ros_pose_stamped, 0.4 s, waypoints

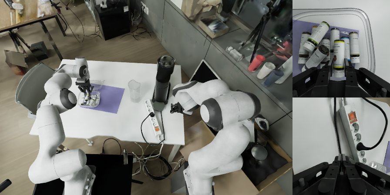R 417 -250 150, 6 47 -88, 11 87 47, 1. L 655 443 49, -42 3 -91, 7 100 0, 22. Camera -184 -35 1302, 53 -2 -84, -3 -100 0
right_pose: {position: {x: 0.4170, y: -0.2502, z: 0.1495}, orientation: {x: 0.061, y: 0.968, z: 0.244, w: 0.013}}
right_gripper: {position: 0.0014}
left_pose: {position: {x: 0.6549, y: 0.4434, z: 0.0492}, orientation: {x: -0.035, y: -0.976, z: -0.010, w: 0.214}}
left_gripper: {position: 0.0215}

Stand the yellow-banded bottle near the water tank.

right_pose: {position: {x: 0.4170, y: -0.2501, z: 0.1494}, orientation: {x: 0.061, y: 0.968, z: 0.243, w: 0.013}}
right_gripper: {position: 0.0001}
left_pose: {position: {x: 0.6494, y: 0.4379, z: 0.0856}, orientation: {x: -0.033, y: -0.976, z: -0.019, w: 0.213}}
left_gripper: {position: 0.0000}
